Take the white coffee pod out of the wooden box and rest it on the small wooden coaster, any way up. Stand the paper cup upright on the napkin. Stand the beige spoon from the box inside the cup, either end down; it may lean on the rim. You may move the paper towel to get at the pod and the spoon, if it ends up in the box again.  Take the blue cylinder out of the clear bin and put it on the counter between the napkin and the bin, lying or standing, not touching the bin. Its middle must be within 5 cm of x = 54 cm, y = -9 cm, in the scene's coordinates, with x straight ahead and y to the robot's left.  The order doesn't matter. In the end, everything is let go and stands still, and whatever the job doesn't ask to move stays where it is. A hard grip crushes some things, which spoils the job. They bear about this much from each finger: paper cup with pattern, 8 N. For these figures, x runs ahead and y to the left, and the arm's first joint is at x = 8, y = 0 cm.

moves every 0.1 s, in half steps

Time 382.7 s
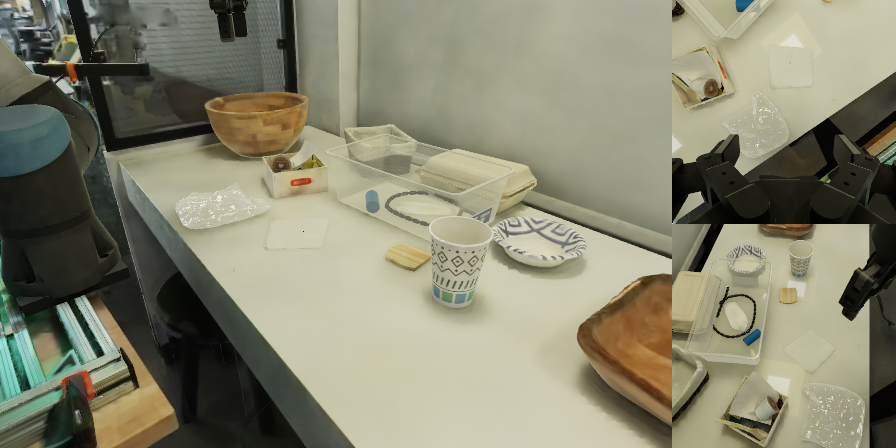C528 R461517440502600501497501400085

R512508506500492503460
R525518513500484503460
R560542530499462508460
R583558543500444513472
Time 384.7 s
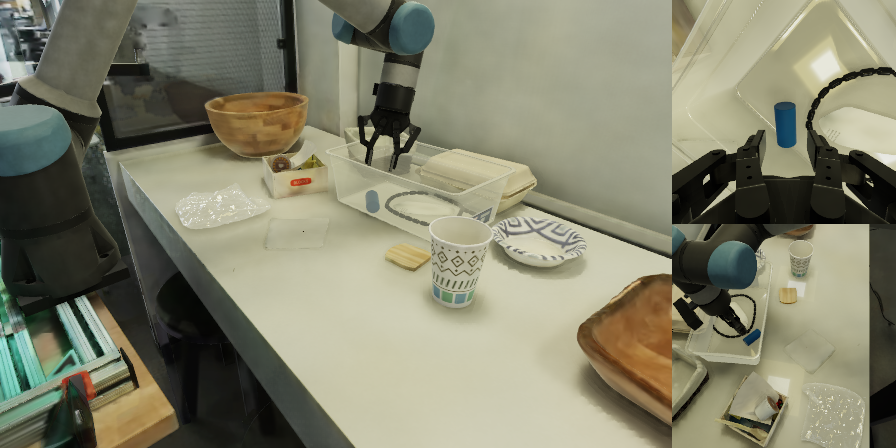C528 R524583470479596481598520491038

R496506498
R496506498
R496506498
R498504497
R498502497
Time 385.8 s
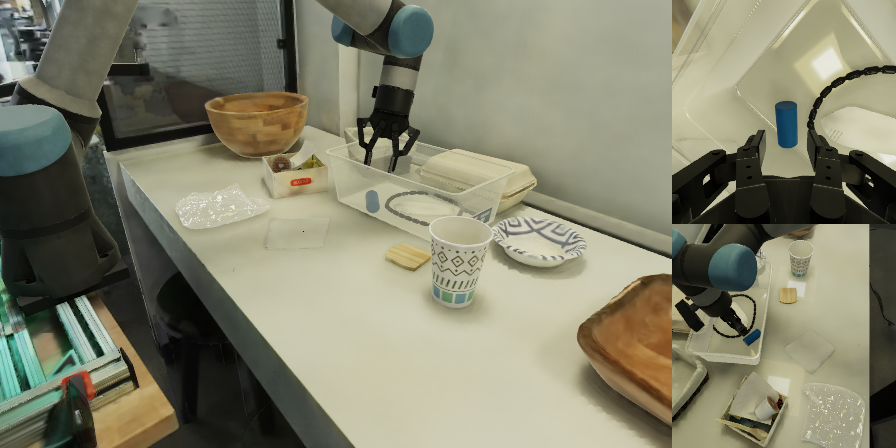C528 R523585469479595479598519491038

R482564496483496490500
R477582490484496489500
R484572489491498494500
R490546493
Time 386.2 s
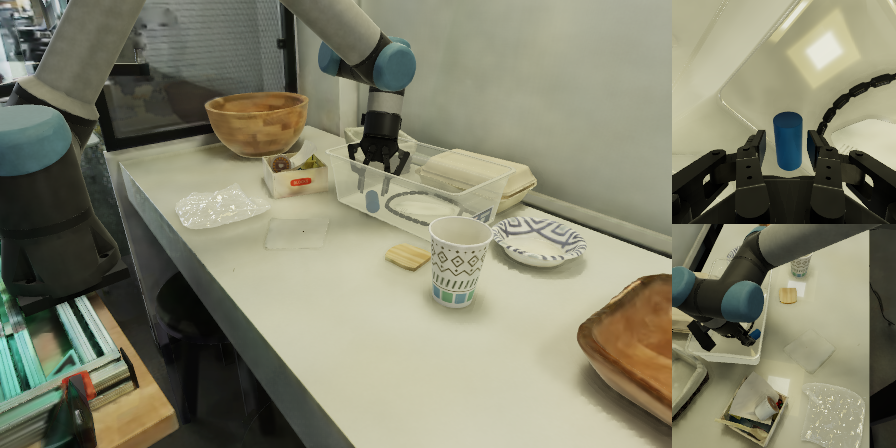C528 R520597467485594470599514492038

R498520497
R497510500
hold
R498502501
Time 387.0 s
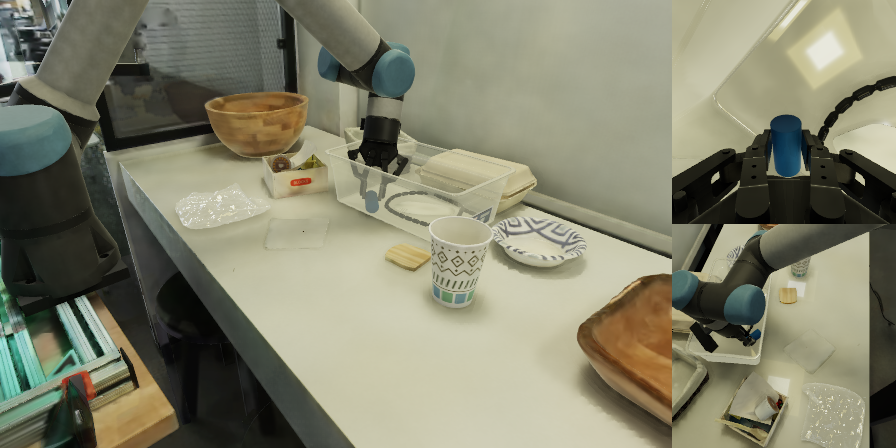C528 R519599467485594470599514492027

R498502501500500500473
R498502501500500500473
R498484501
R498468501
R509424518
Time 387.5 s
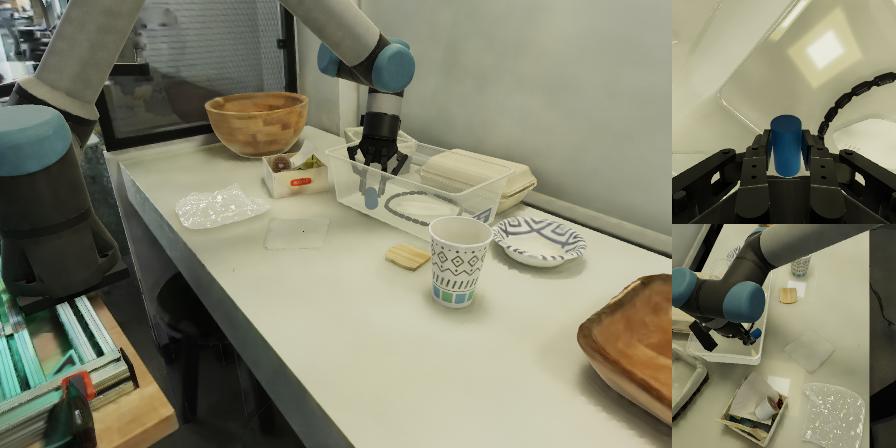C528 R519596467484594470599514492027

R518392534
R524366545
R520364543
R514394532
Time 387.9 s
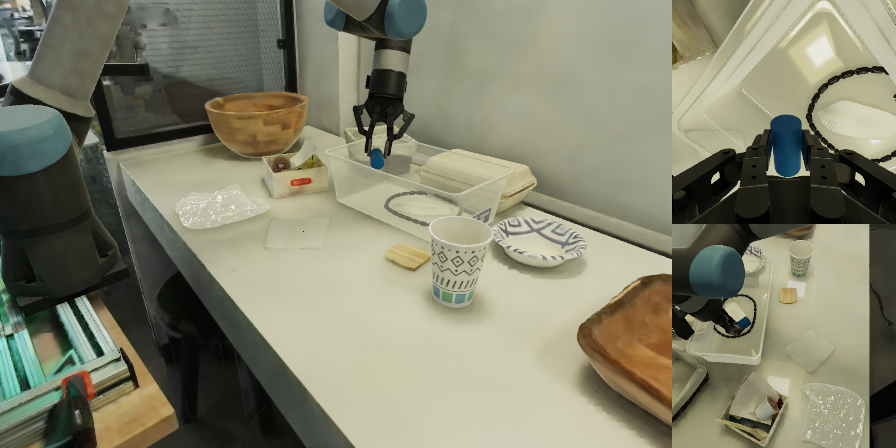C528 R523574473484594470599514492027

R510424520
R503462508
R502478506
R500490503
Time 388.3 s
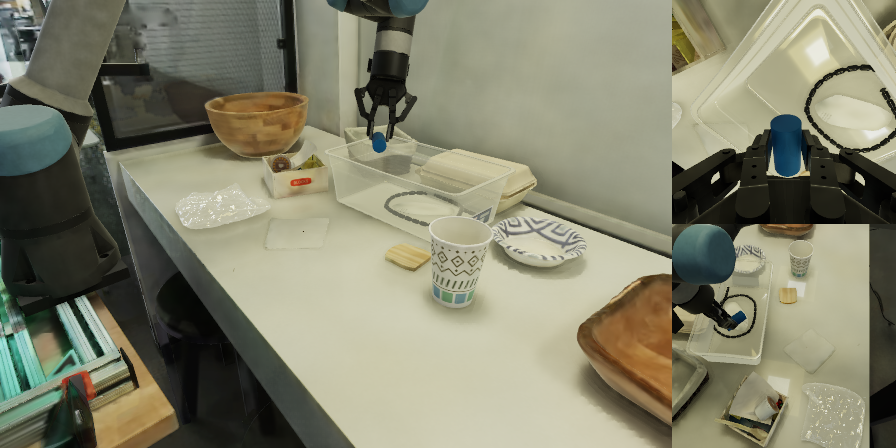C528 R523568475484594470599514492027

R501492504
R501492504
R501492504
R500494503
R498496501
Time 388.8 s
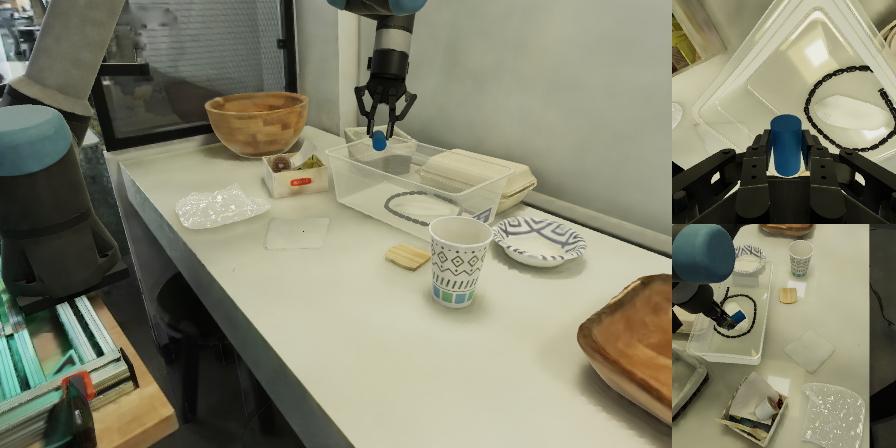C528 R523567475484594470599514492027

hold
hold
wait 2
R498500497500508500490
R495500494500516500490
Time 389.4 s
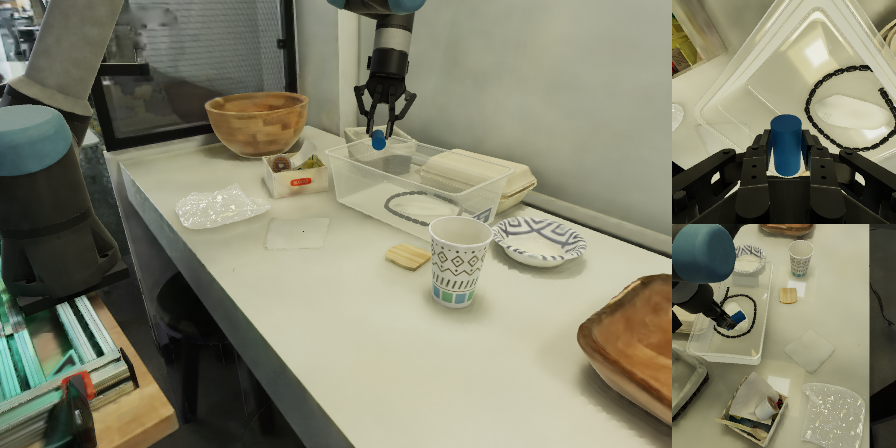C528 R523567475484594471599513489027

R491498484500538500490
R485498476500556500490
R481498469500572500490
R479498469500576500490
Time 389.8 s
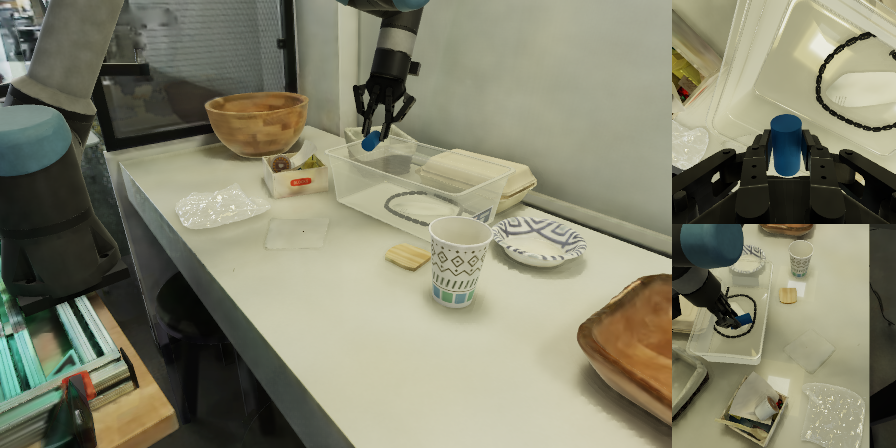C528 R520567471475594478589513456027

R479496466500580500490
R479496466501580502490
R479496466501580502490
R480498467500578500490
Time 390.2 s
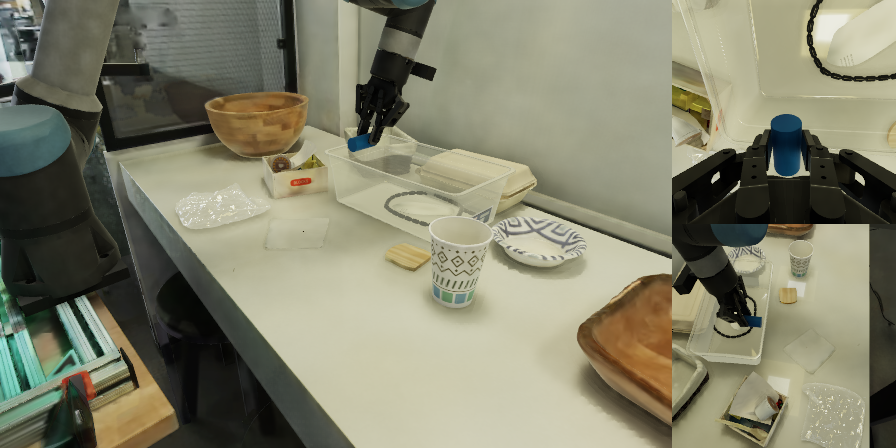C528 R516566466467594494556514418026

R480496467500580500490
R480496467500580500490
R480496467500580500490
R483498468500580500490
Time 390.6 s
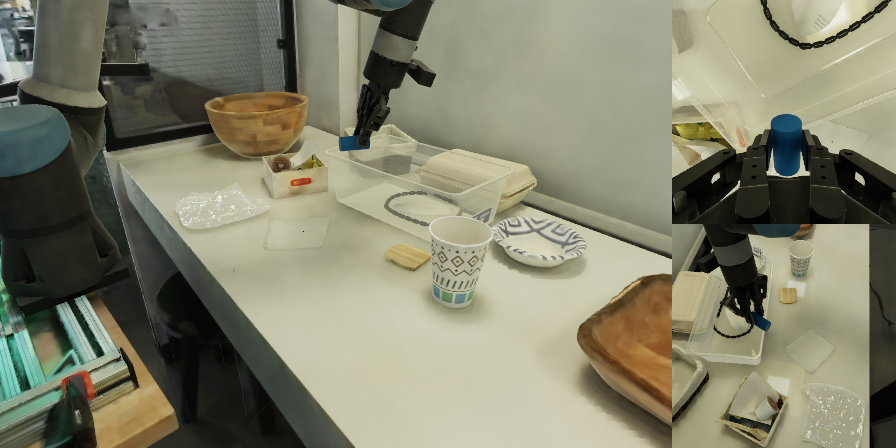C528 R513565461468594508515514402026

R483498468500580500490
R483498468501580502490
R482500466501578502490
R482504466500580500490
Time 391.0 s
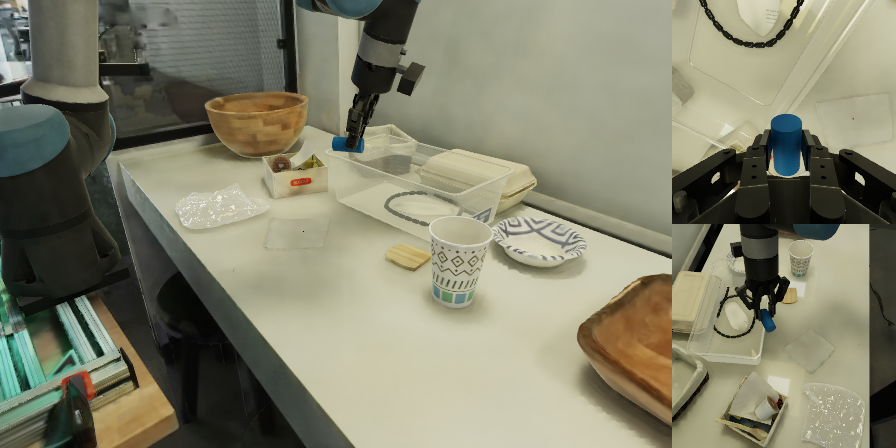C528 R509565455477594525460514410026

R482508466500580500490
R482510466500580500490
R483518465501580502490
R482524466500580500490
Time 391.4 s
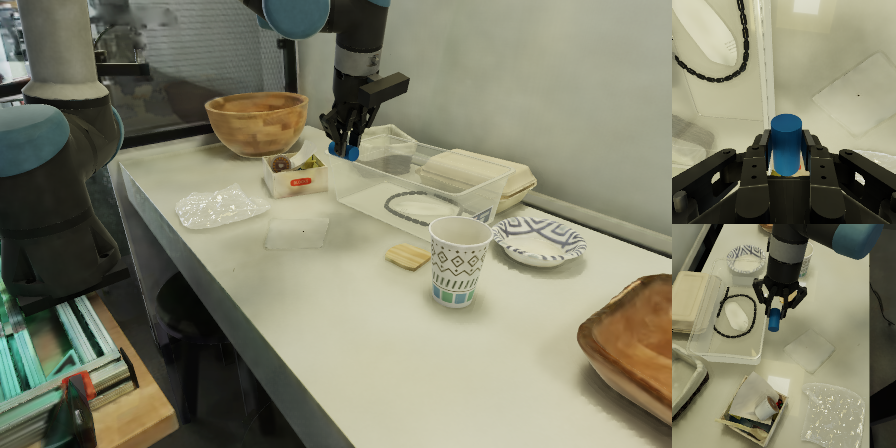C528 R506566450490594532425514436026

R483540468500574500490
R484550469500568500490
R490584477501548502490
R494610485500532500490
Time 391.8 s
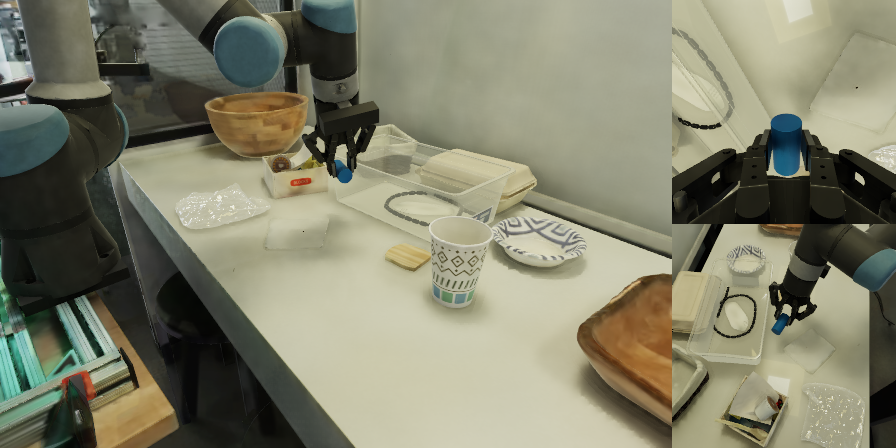C528 R503575445505594534405515473026

R497624492500514500490
R498620494498506501490
R498588497
R498562497
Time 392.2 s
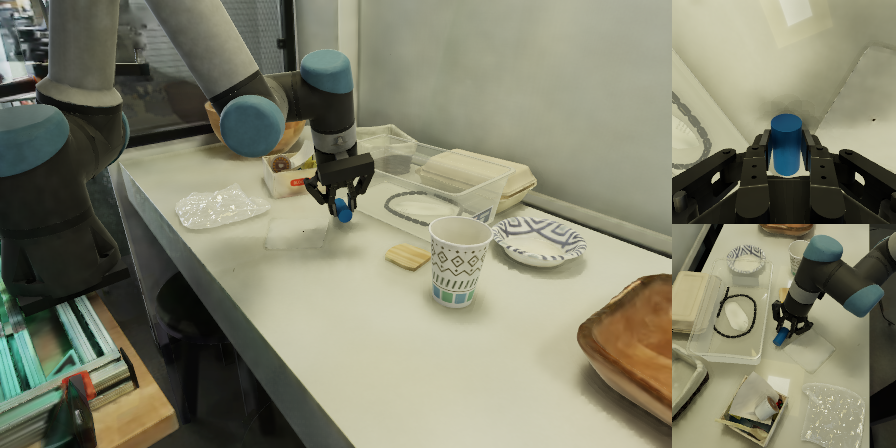C528 R503597445507594533403515479026

R498526497
R498514497
R498504497
R499504498
R499504498
R499504498
hold
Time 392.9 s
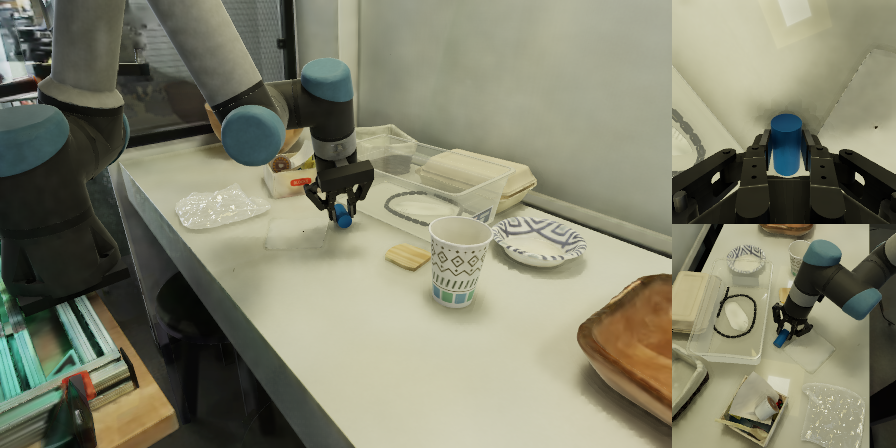C528 R503599444507594533403514479026

R499502498500500500514
R499500498500500500512
R500500500500500500512
R500500500500500500505
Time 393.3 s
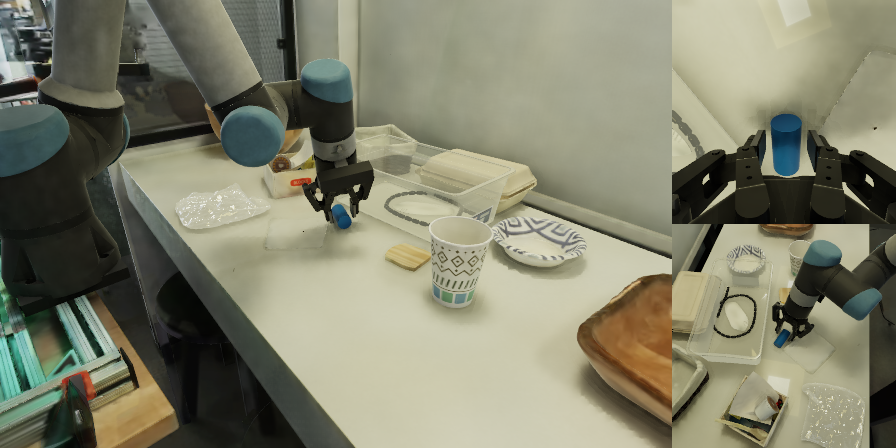C528 R502599444506594533403514479038

hold
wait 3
R501482494
R499468488
R503432468495498496500
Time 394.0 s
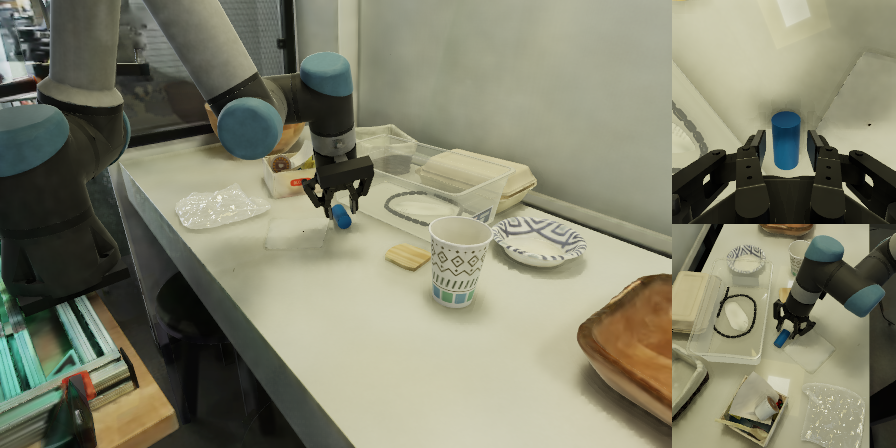C528 R502596443506594533403514478038

R505410451488496494500
R526416425468486484540
R542444413452478476540
R559474402439472469540
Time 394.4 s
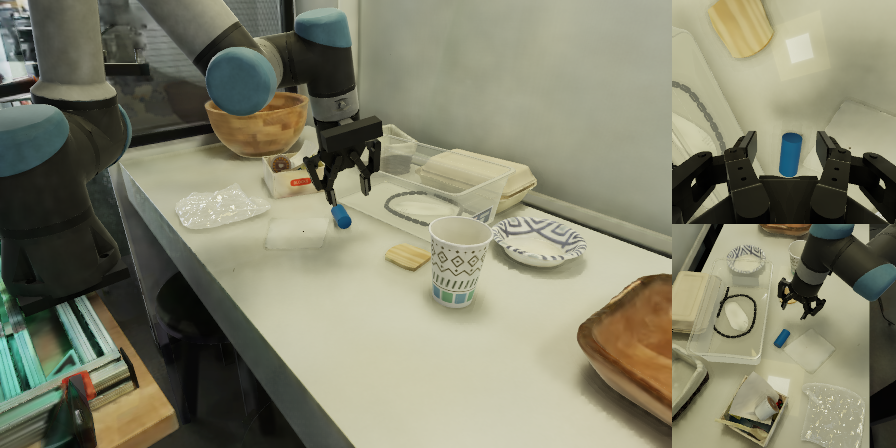C528 R507583429514598513408518466060

R562484403435472467531
R566490405433470465518
R564490406432470466505
R562492406433470468500
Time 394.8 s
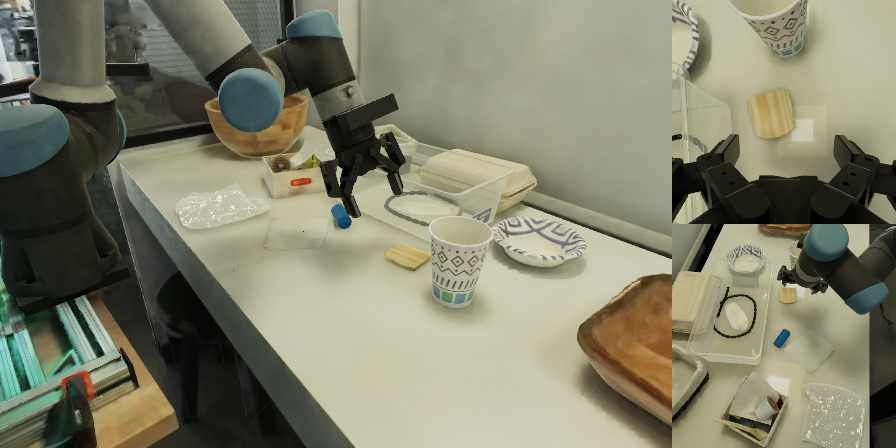C528 R518581413534592480419518445084

R560494407433470468500
R556496412437472470500
R554496419438474472500
R540498440456482481500
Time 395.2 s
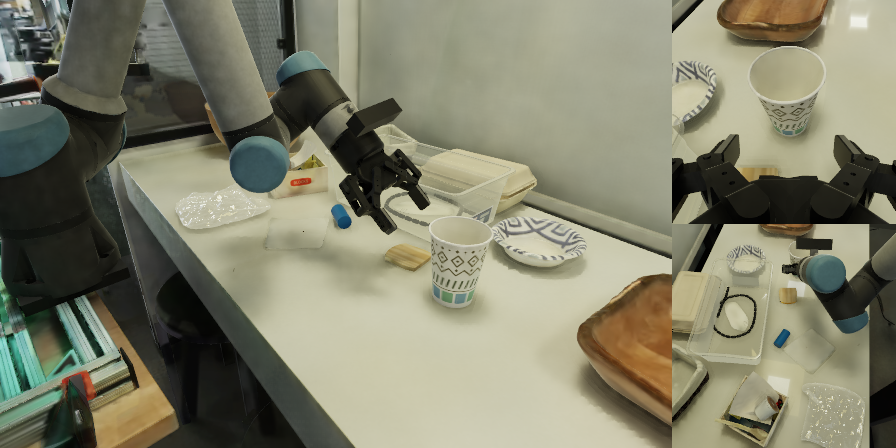C528 R530579395559566453434504425084

R526500458470486487500
R511500482488494494500
R504500492495498496500
hold
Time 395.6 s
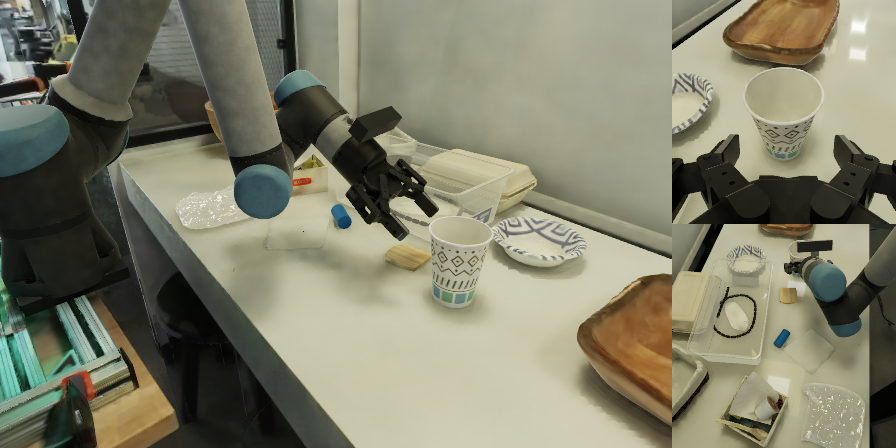C528 R532579391563559450438500422084

hold
hold
R508510497
R515518494
R533536480
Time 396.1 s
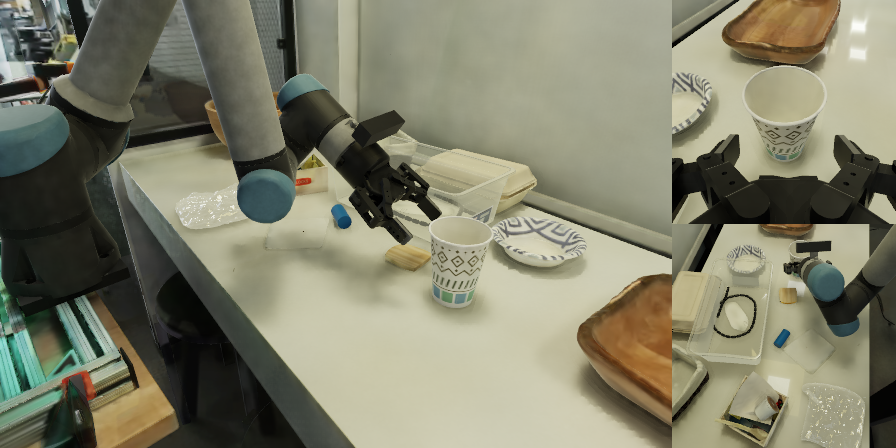C528 R534581391563559450438500422084

R547548469
R551552461
R548546464
R532532473
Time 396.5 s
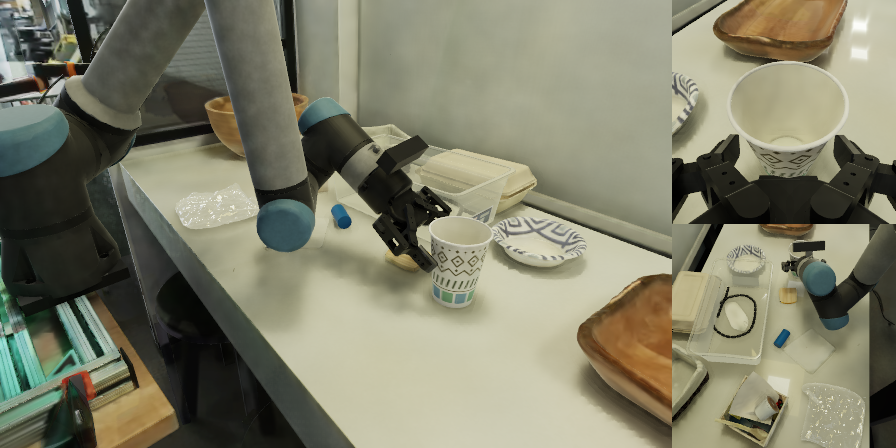C528 R543589385563559450438500422084

R522522483
R508510491
R505506496
R502502499500500500494
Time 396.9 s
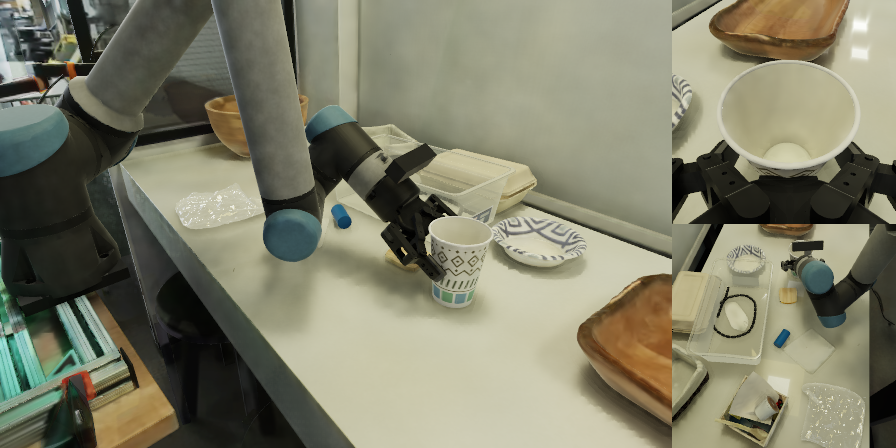C528 R544591383563559450438500422084

R502502499500500500494
R502502499500500500495
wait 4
R500488500
R500474500
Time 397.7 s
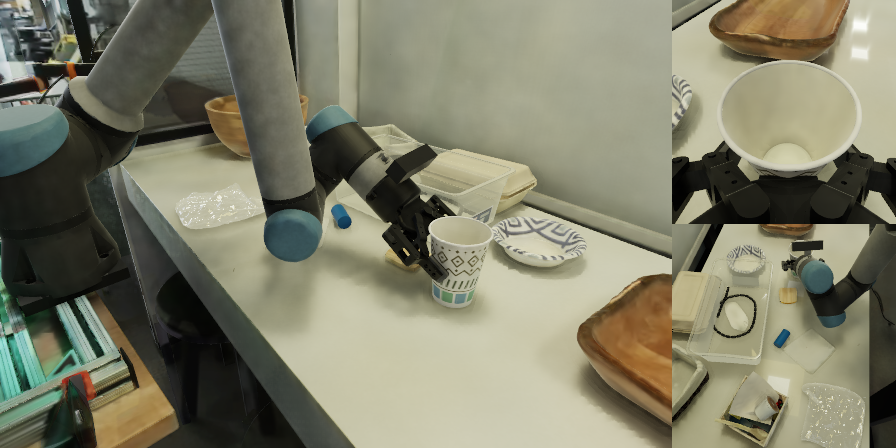C528 R545591383563559450438500422079

R500448500
R500432500
R499432498
R499442498
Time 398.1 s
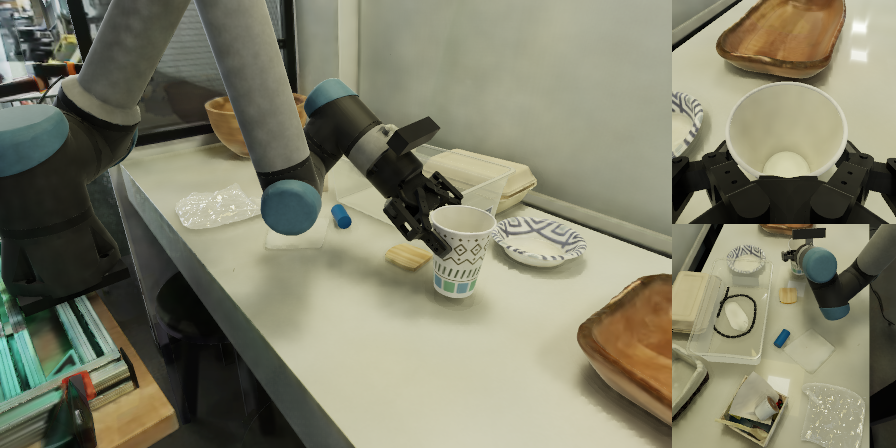C528 R545580383563559450438500422079

R500466500
R500482500
hold
hold
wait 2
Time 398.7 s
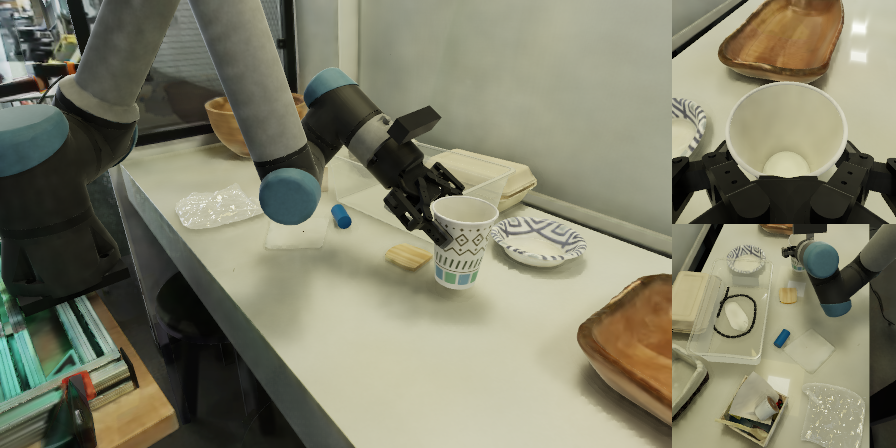C528 R545577383563559450438500422079

hold
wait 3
R489500508
R479500519
R451498542
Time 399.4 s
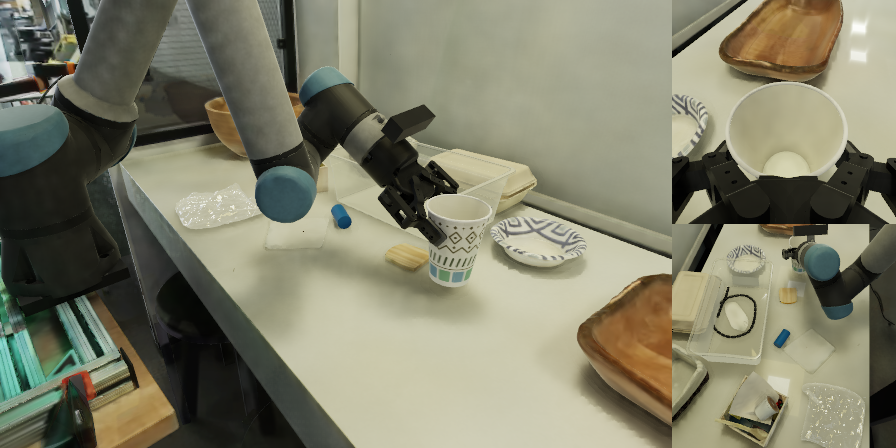C528 R542577385563559450438500422079

R430496560
R403496581
R392496592
R382496599
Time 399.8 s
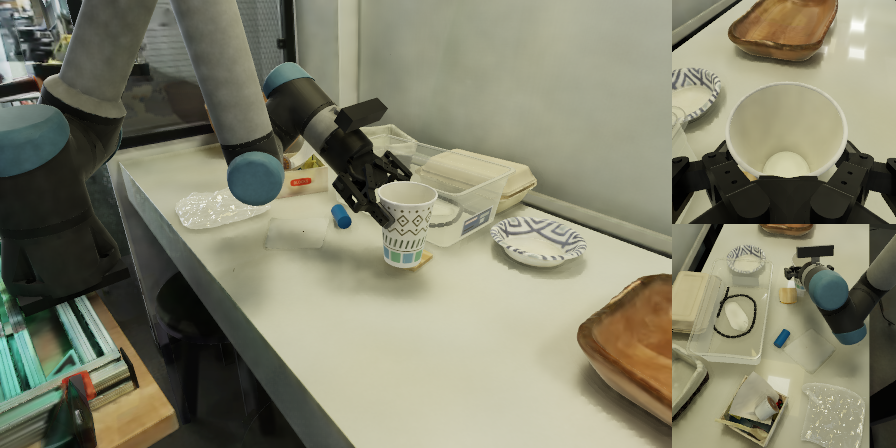C528 R524577399563559449438500422079

R382494602
R382494599
R382496599
R382496599
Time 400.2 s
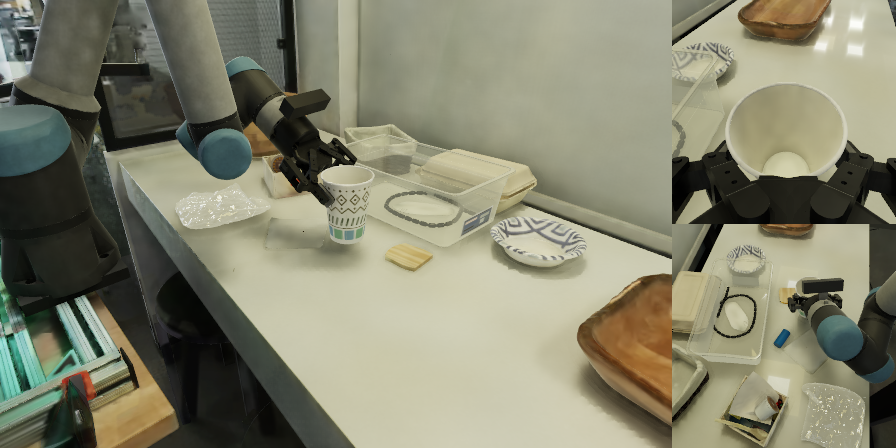C528 R503576417563559449437500422079

R381496601
R393502591
R403512581
R437534553
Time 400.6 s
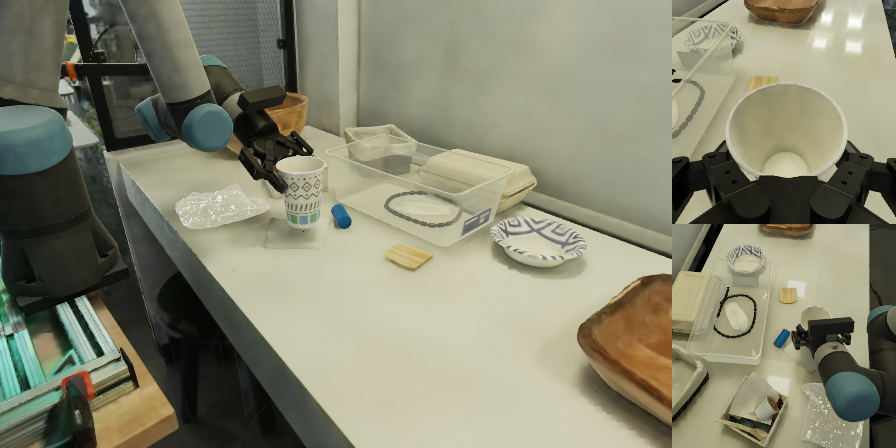C528 R485577432563559449437500422079

R463548533
R488548511
R496536505
R501518502
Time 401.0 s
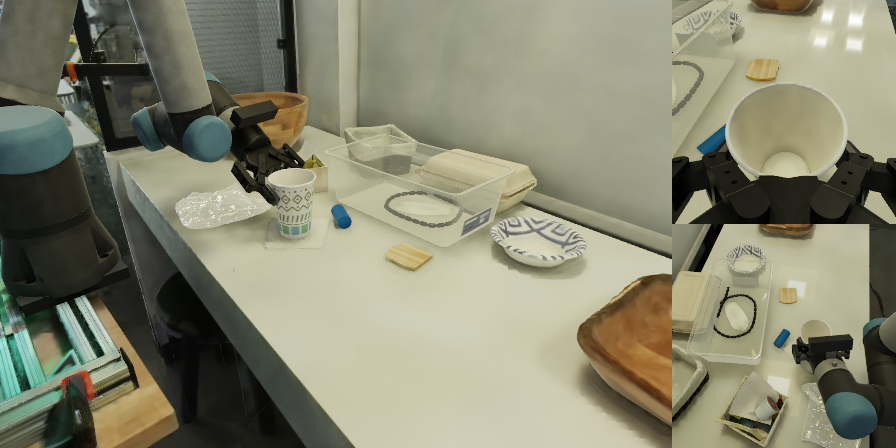C528 R480585436563559450438500422079

R501508502
hold
hold
R501500502500500500506
R501500502500500500506
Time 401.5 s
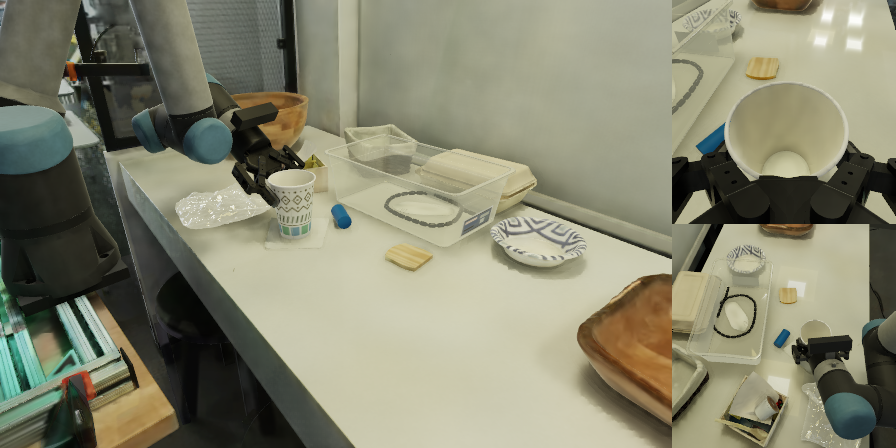C528 R480585436563559449438500422082

R500500500500500500505
hold
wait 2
R489490508
R479480519
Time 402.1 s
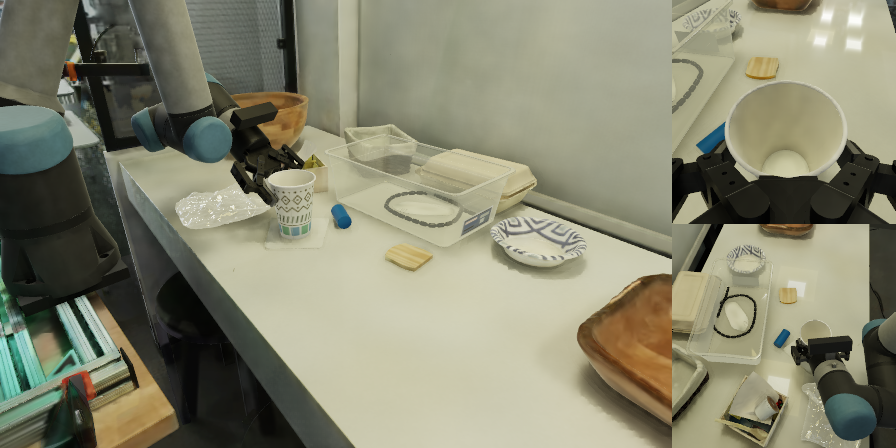C528 R480585436563559449437500422084

R451452542
R432434559500498500500
R435426587500490513500
R456436604501482527500
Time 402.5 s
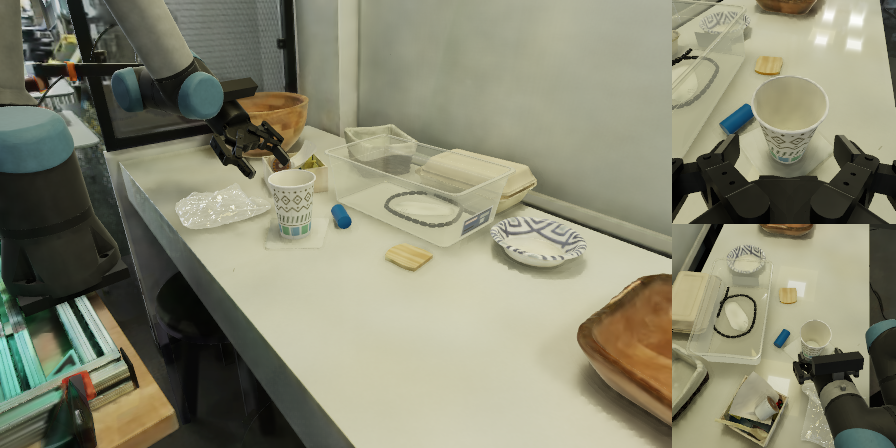C528 R470575446563560450439498421084

R496456624501470547460
R522474634499464558460
R542486639498458567460
R542488639498458570460
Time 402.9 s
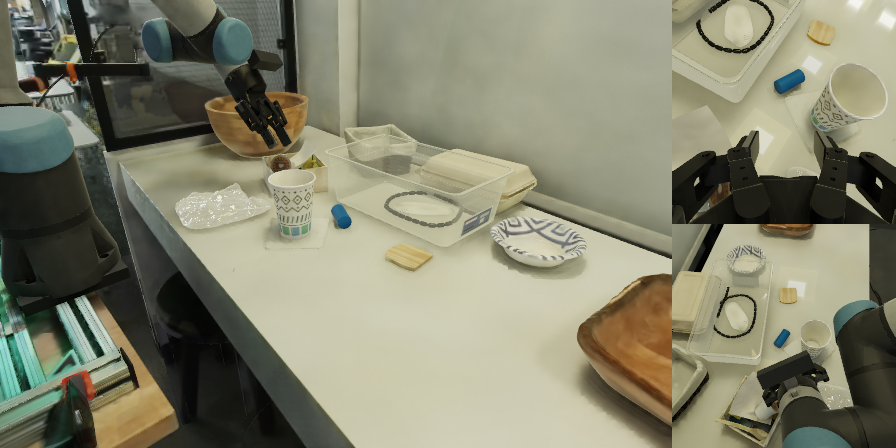C528 R471569470548579461461480410050

R543488636498456570473
R544488635499458568484
R544490635499458568500
R544490635498458570500
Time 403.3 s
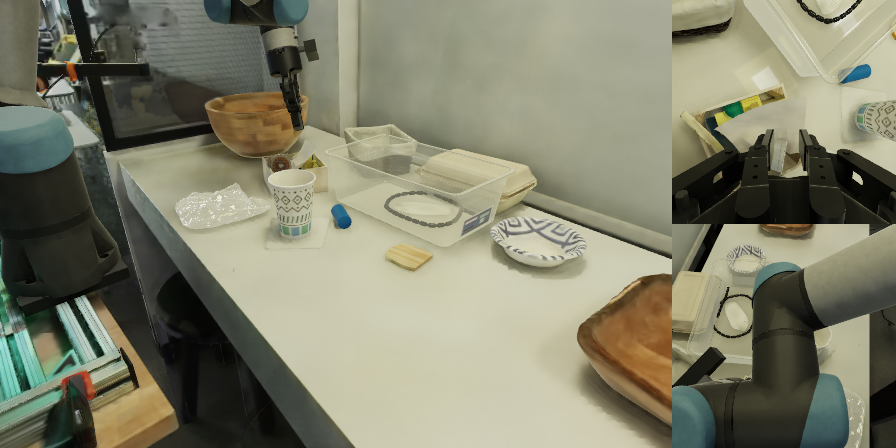C528 R480566498514594470504470405024

R543494633498456570500
R543496630498456570500
R533512606499464558500
R524524585497470550500
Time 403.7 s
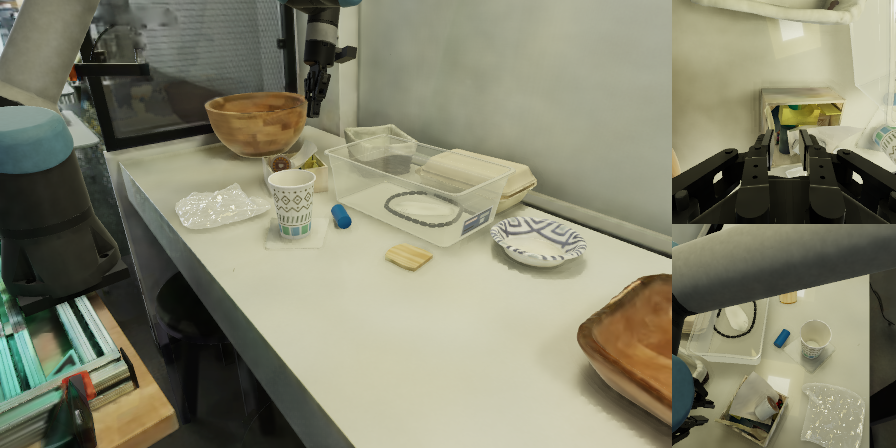C528 R486565519485594469537476410024

R509538541500482530500
R502542516500490517500
R498528497
R502512499
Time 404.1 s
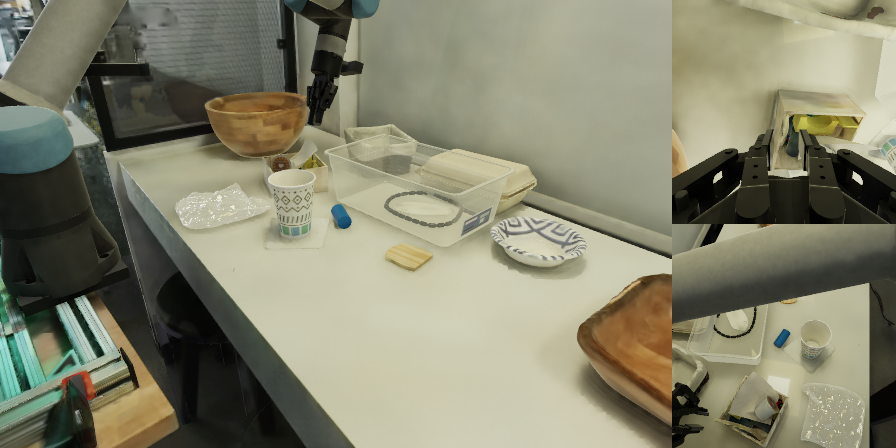C528 R487572524475591467547482414024

R502504499
R502504499
R502504499
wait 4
R496514495
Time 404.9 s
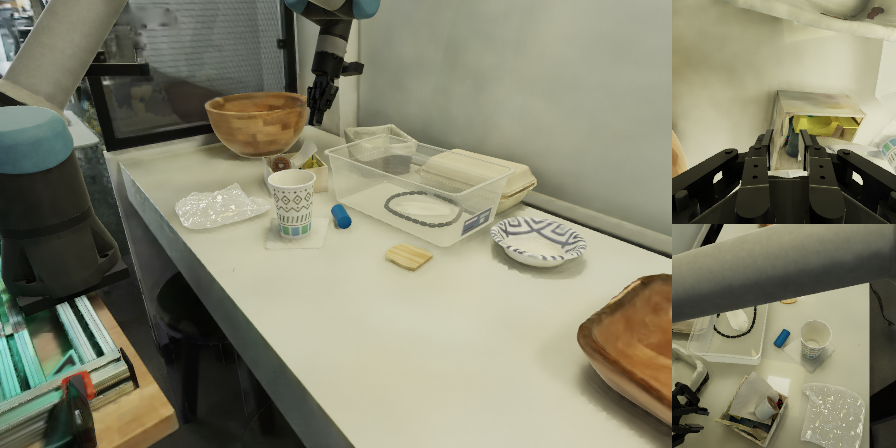C528 R487572524475591467547482414024

R493528490
R487552482
R484564479
R487554482
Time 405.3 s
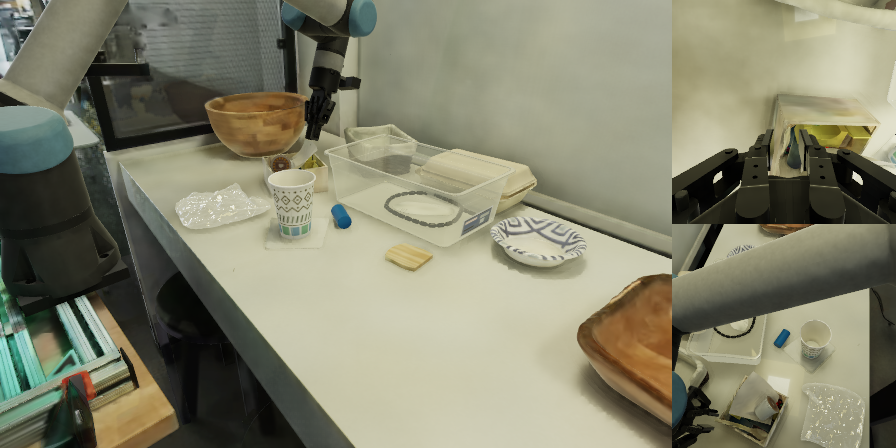C528 R485582521475591467547482414024

R492534486
R497514492
R499506496
hold
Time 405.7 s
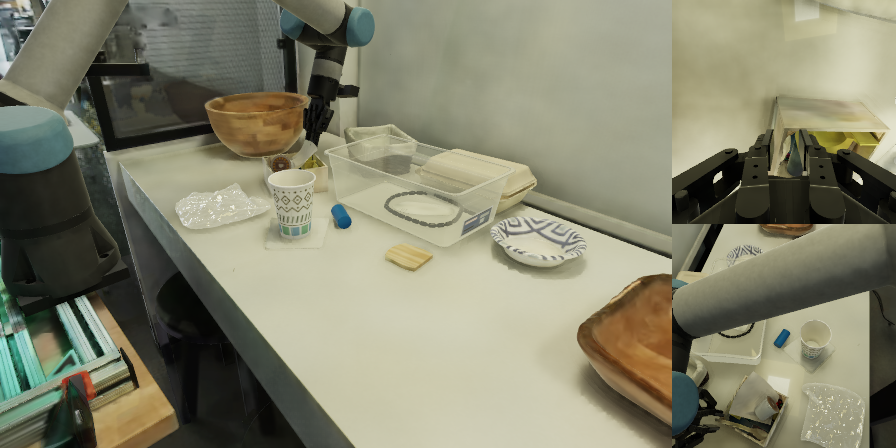C528 R484585520475591467547482414024

R500500500
R500500500500498500476
R500500500500498500476
R500500500500500500478
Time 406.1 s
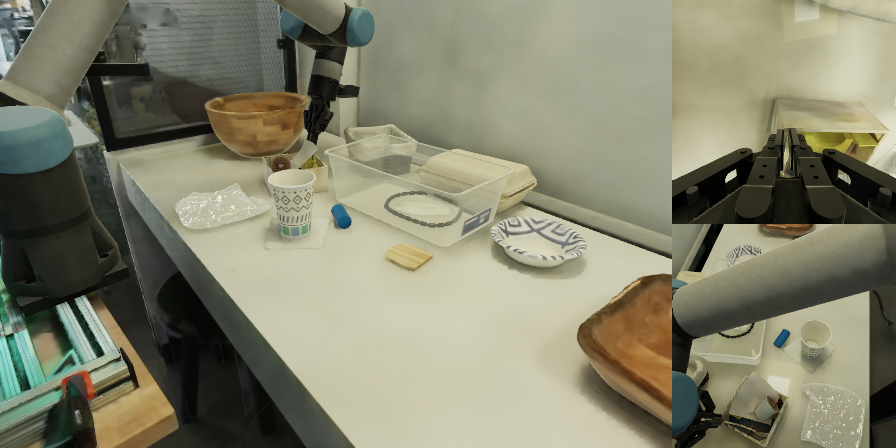C528 R484585520475591467548482414005

R500500500500500500494
hold
hold
R502488503
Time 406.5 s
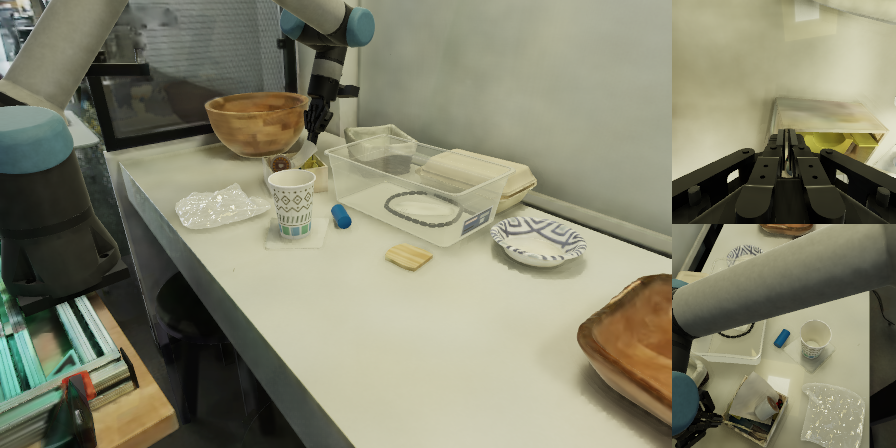C528 R484585520475591467548482414003

R505476504
R509440506
R509414506
R501392502
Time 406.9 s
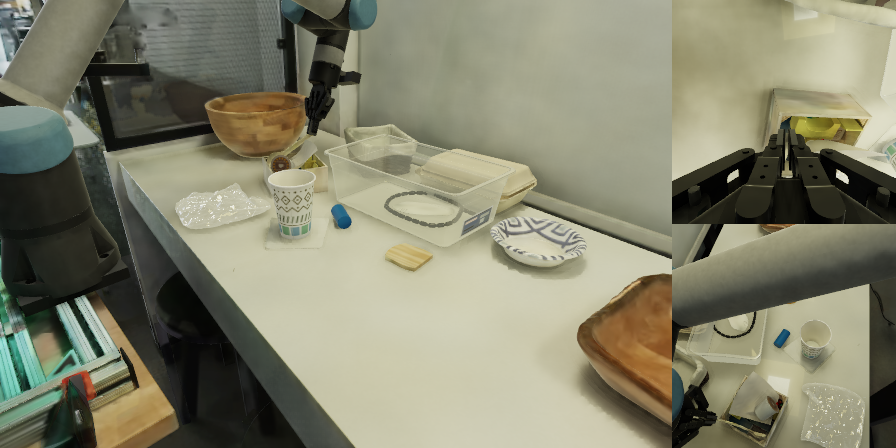C528 R485577521475591467548482414003

R495390496
R494412495
R496438498
R497470500
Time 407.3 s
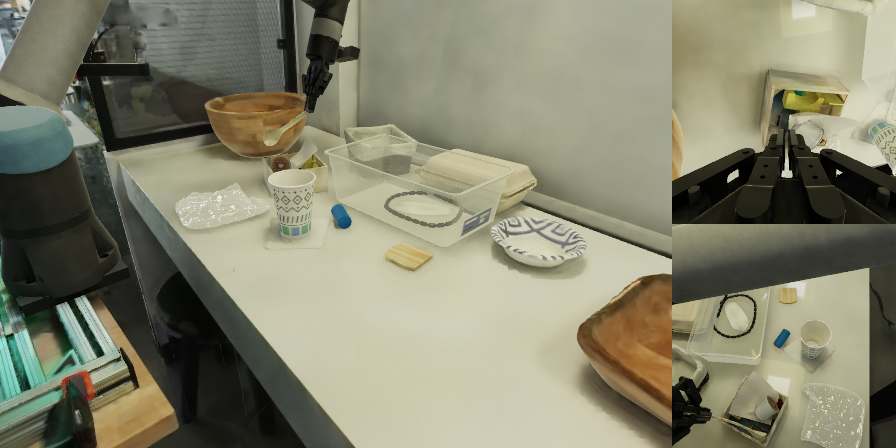C528 R484562520475591467548482414003

R498482501
R498492501
R498492501
R498494501
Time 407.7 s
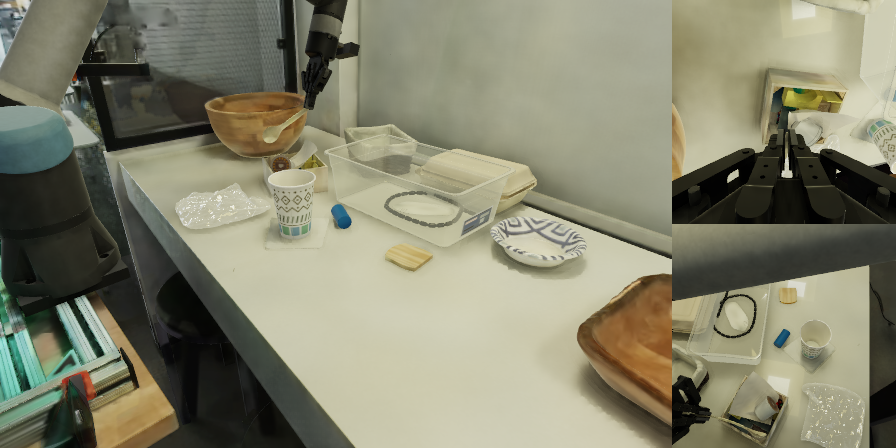C528 R484560520475591467548482414003

hold
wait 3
R502494486502500496497
R501490472505500494497
R504474432511500484497
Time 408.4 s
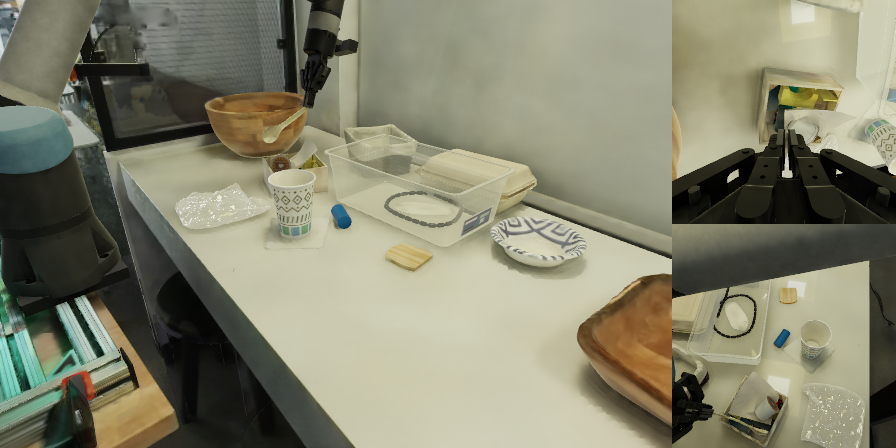C528 R484559518477592468547482414003

R506464402519500478497
R509450373523500470497
R510448364524500469497
R511446359526500468497
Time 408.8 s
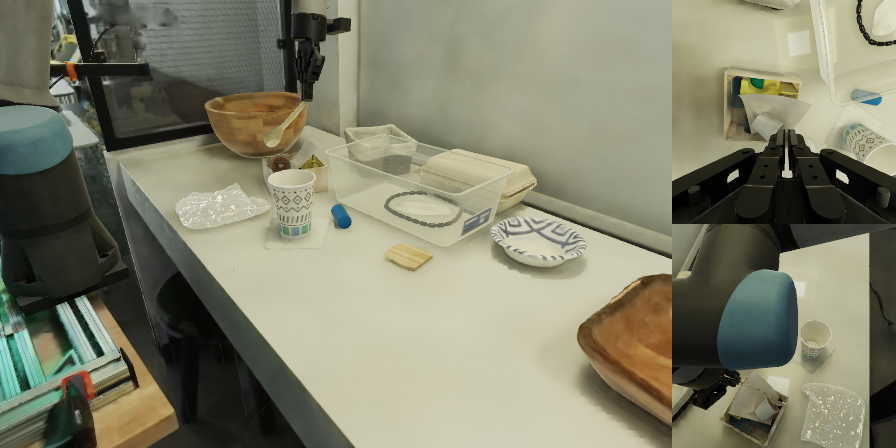C528 R485550495495598483545487412003

R510446357526500468497
R511446359526500468497
R510446357524500469497
R511448359526500468497
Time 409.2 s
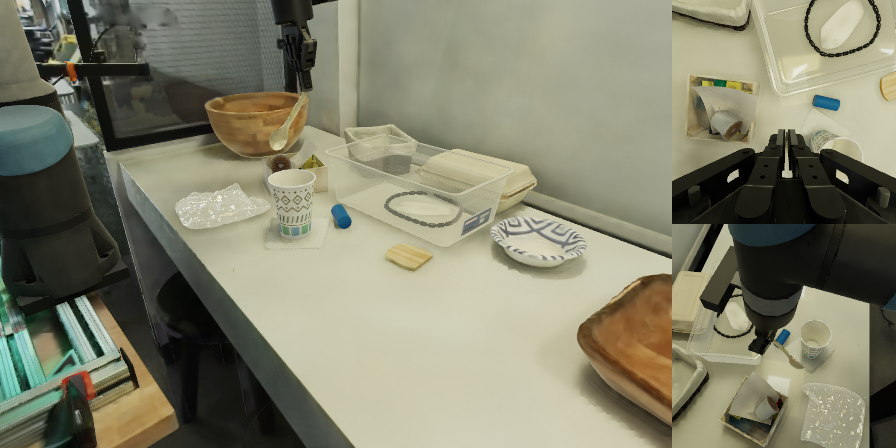C528 R486540469515599500543493410003

R508448358526500468497
R507454367524502469497
R507458374521502471497
R506498405517500480497
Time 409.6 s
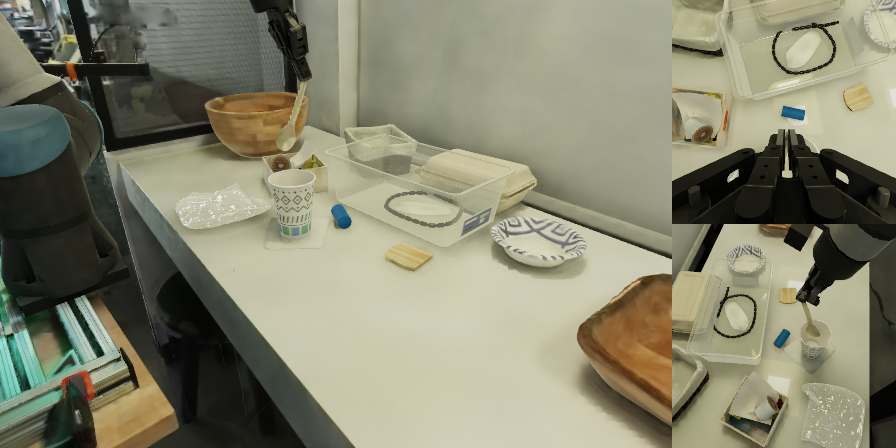C528 R488531445534593514542498409003

R504532429512500486497
R502582466505500494497
R502604483
R500622497
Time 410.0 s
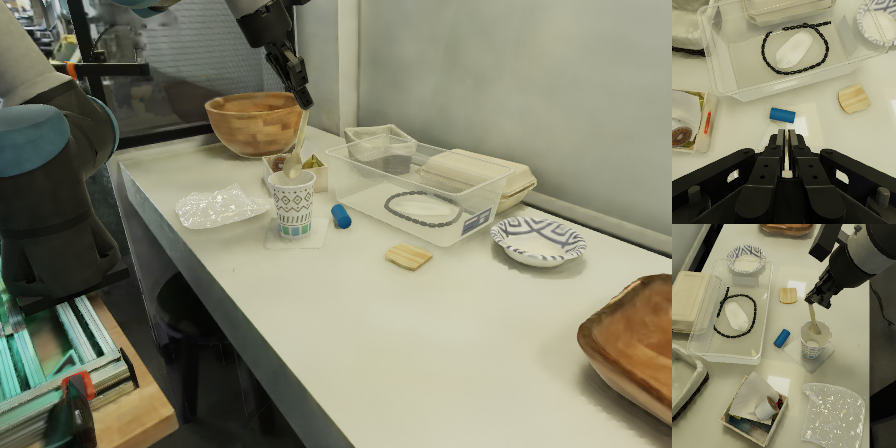C528 R488545439539590518542500409003

R500622497
R499608498
R500590497
R499562498
